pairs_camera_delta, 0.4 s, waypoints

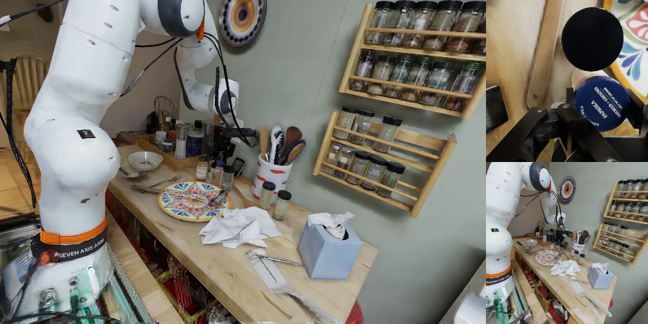R -102 13 1010, -15 94 30, -74 9 -67, 51. Camera 507, 18 -91 -38

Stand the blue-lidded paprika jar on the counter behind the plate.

position x=-4 y=+4 z=-2 rotation rx=+0.7 ry=+0.8 rz=-0.6 grip=-40
